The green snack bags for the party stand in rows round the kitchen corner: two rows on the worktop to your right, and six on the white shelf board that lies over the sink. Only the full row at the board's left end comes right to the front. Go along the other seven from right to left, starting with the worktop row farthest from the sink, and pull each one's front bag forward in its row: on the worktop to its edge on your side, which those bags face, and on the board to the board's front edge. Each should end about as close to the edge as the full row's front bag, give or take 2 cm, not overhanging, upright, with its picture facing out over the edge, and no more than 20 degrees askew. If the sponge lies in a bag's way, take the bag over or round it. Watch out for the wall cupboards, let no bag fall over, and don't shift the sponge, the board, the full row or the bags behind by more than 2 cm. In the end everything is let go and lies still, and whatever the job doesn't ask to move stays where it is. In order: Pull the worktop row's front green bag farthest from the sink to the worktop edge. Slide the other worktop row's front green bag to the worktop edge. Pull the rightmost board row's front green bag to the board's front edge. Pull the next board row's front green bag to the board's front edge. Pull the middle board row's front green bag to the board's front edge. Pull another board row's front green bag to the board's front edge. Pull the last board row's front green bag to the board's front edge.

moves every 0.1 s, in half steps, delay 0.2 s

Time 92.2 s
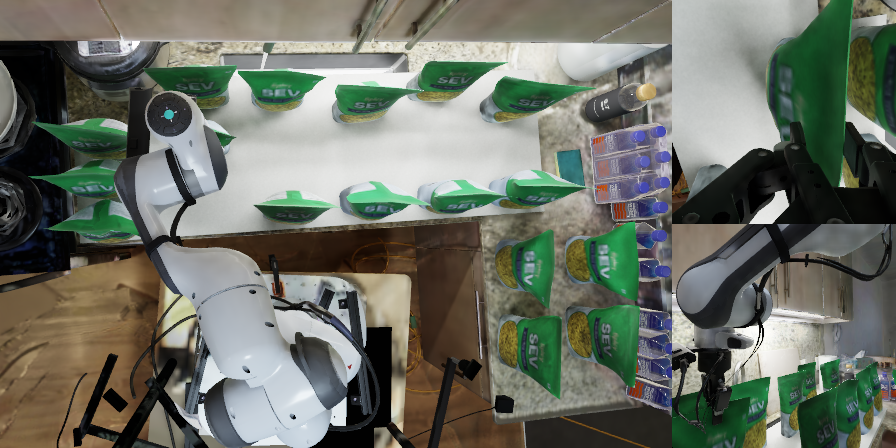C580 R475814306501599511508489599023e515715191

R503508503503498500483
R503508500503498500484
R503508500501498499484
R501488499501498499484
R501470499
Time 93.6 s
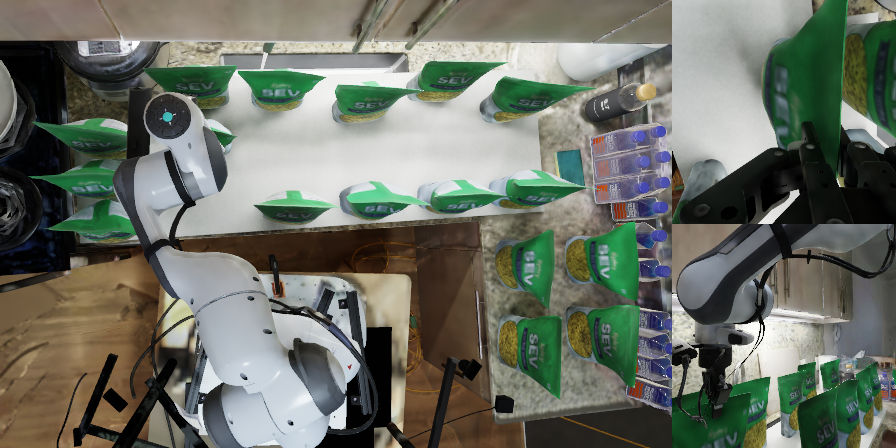C580 R476811307503599513507487599015e514716189

R493504499
R493504499
R494504500
R496504501
R497504500
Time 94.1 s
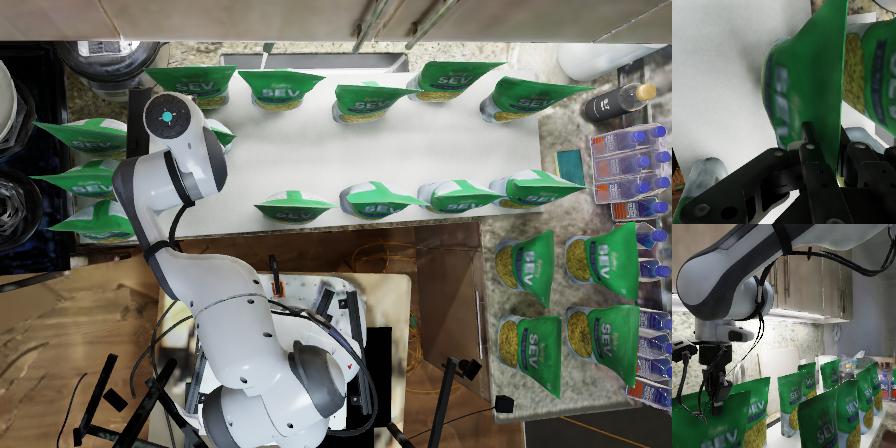C580 R476810307502599513507487599015e514716188

R499504501
R499504501
hold
hold
hold
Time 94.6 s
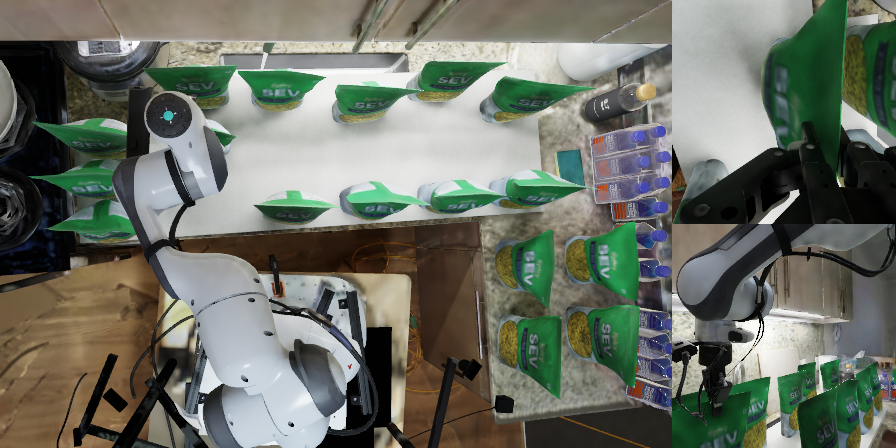C580 R476811306502599512507488599015e514716189

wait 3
R501498476
R505498449501498501490
R512500419
R523500396
R531498385503498494490
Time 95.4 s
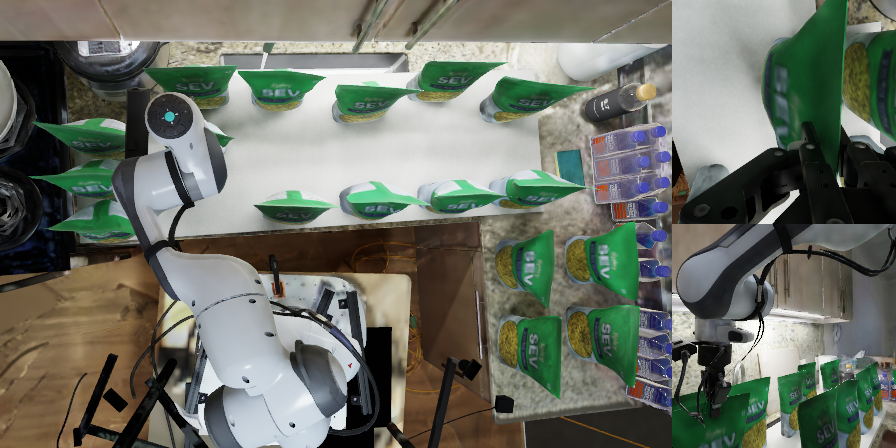C580 R474811304499599511507489599015e514716187

R533498409504500493490
R536498412507500493490
R536502409506500494490
R538504398504500496490
R536504415504500496490
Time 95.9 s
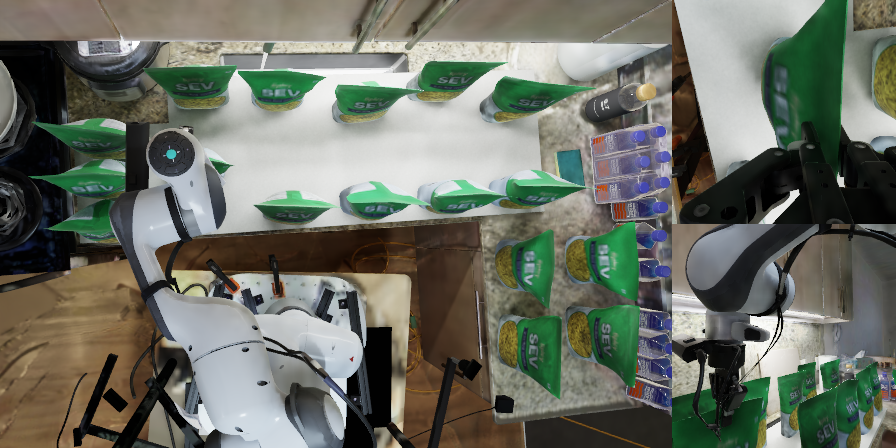C580 R474810289498599510504490599015e514719171

R536502420506502494490
R534504427506502494490
R533506432504504496490
R532506439
R530506449
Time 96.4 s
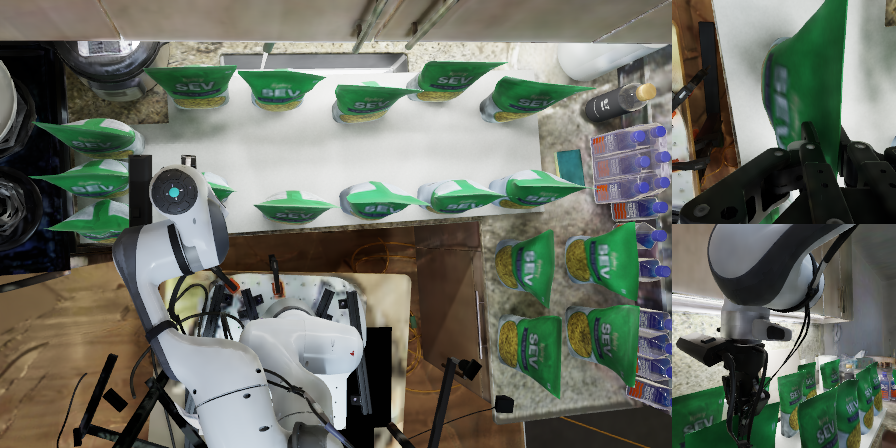C580 R476810273499599511502489599015e517724155

R529506464
R527510473
R525516477
R524520478
R522522480
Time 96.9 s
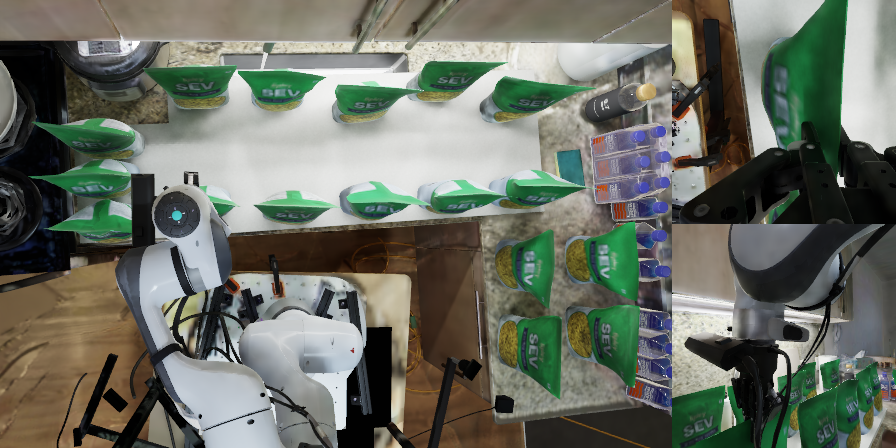C580 R477810267499599511502489599015e519728148

R522522480
R521520481
R521516487
R520512491504504499490
R518510496504504499490
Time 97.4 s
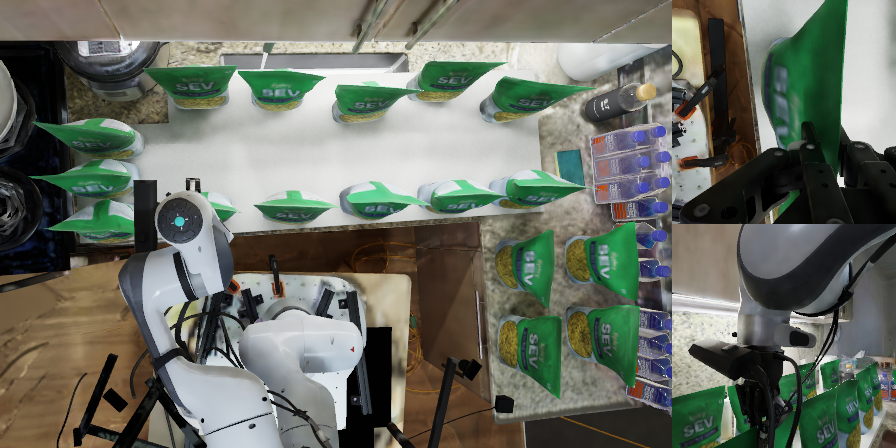C580 R478813264499599510502490599015e520729146

R518508498504504499490
R518508498504504499490
R520508500504504499490
R517506500504504499490
R511502503
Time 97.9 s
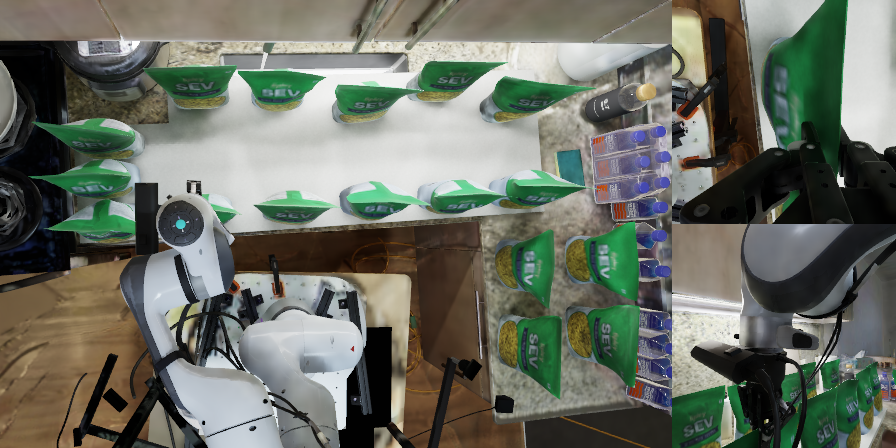C580 R478813264500599510502490599015e520730145

R507502504
R503500503
hold
hold
hold
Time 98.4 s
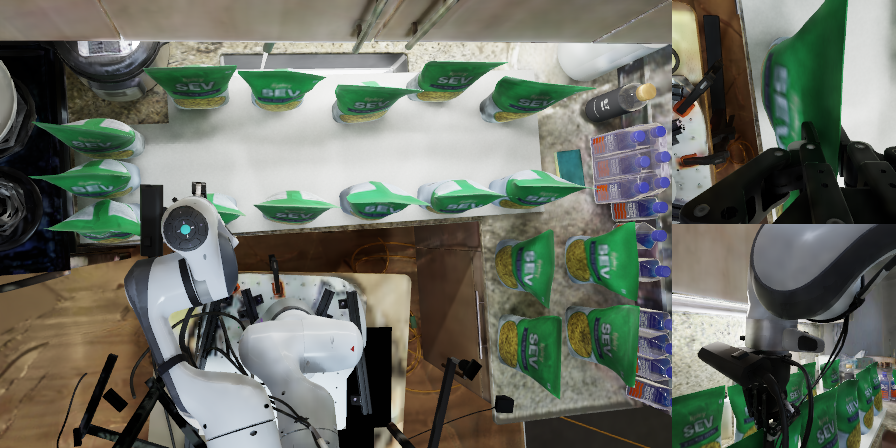C580 R481814263500599512503488599015e520732143

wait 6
R499504501
R497508503
R499510501499500499540
R499510501499500499540
R499510501499500499540
R499510499499500499536
R500486494497500497527
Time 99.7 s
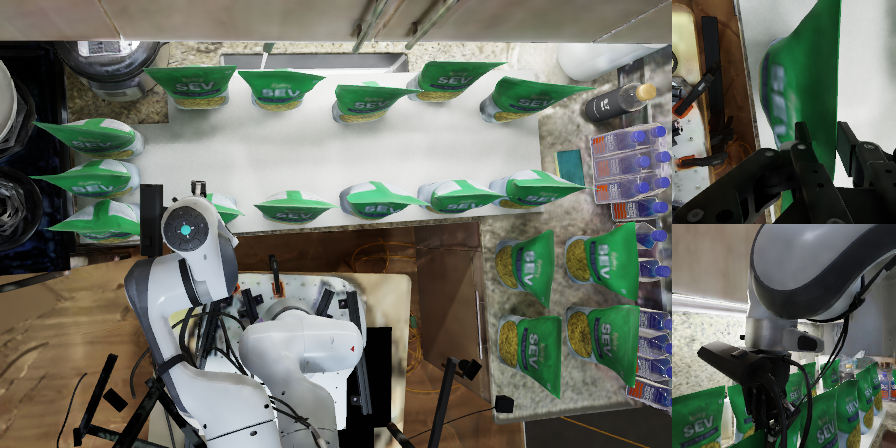C580 R480814264500599513503487599034e520732143

R500460492497500497517
R501420484497500497508
R507386479
R512364476
R517356474
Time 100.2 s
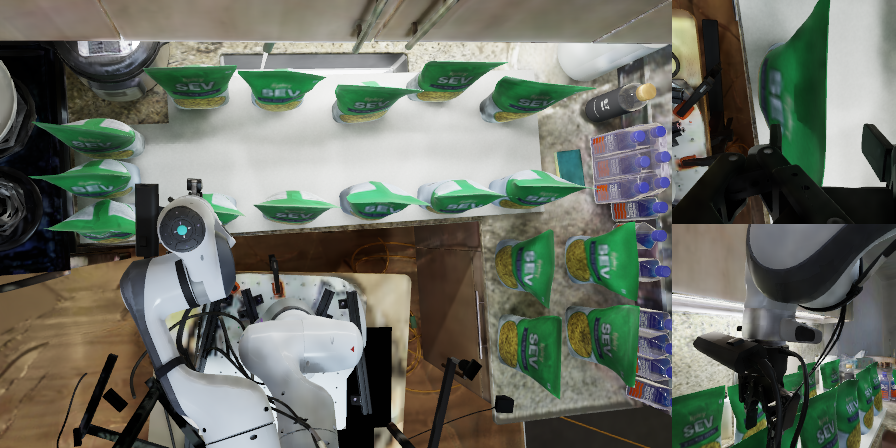C580 R478808264499599513503487599061e520732142

R517398480499504496500
R518442484497504494500
R520480488496504493500
R523498491496504493500
R521500493496504493500
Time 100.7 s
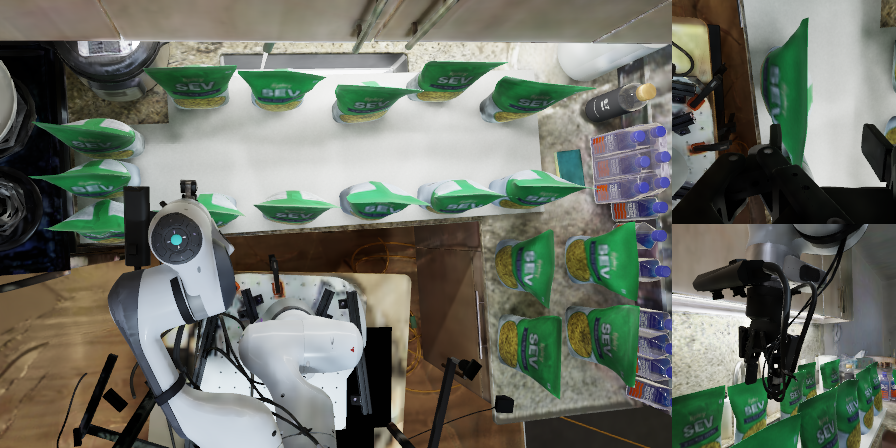C580 R477788261498599514502486599061e521734140

R521500493496504493500
R515498493496504496500
R508498497
R504496499
hold
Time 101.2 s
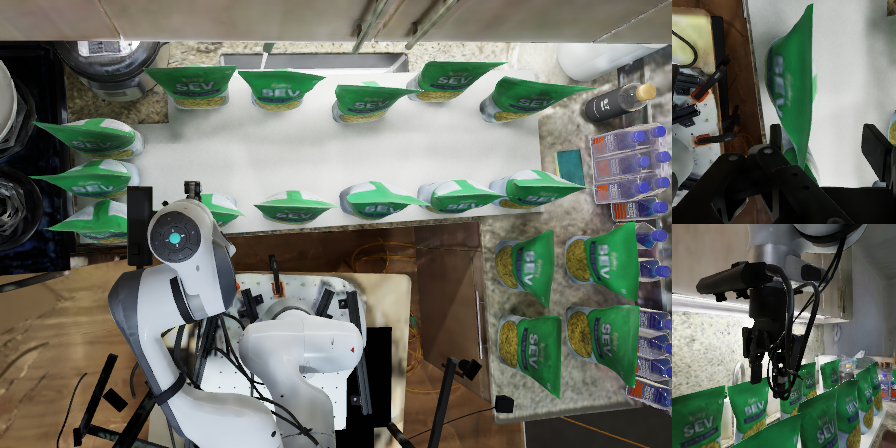C580 R480788260501599512504488599061e521734140

hold
hold
hold
hold
hold
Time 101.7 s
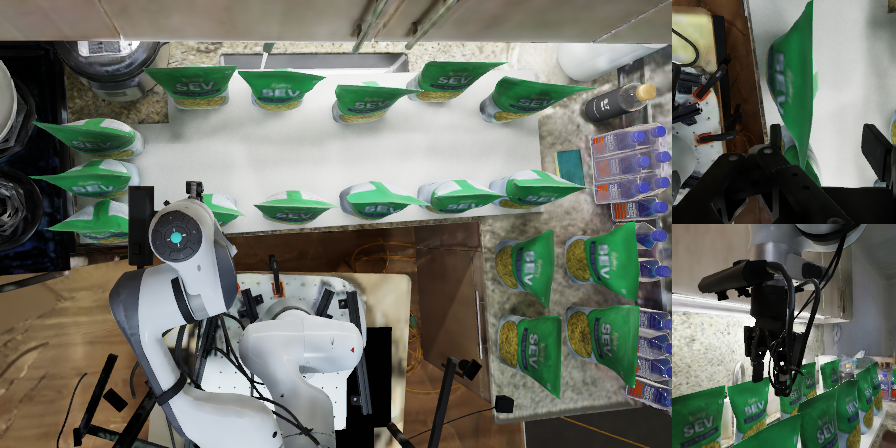C580 R480788260501599512504488599061e521734140

hold
hold
hold
hold
hold
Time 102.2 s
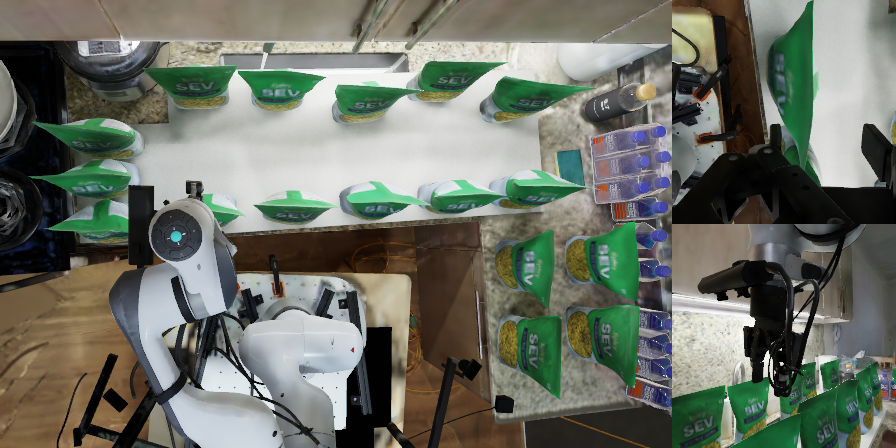C580 R480788260501599512504488599061e521734140

hold
hold
hold
hold
hold
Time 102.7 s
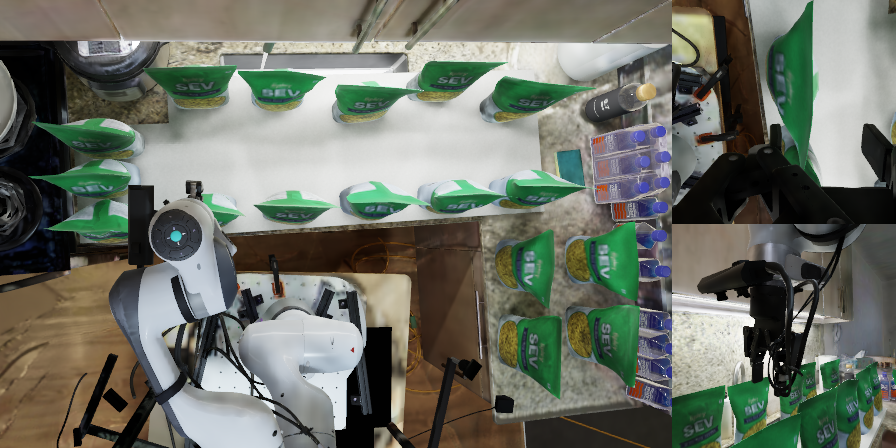C580 R480788260501599512504488599061e521734140

done
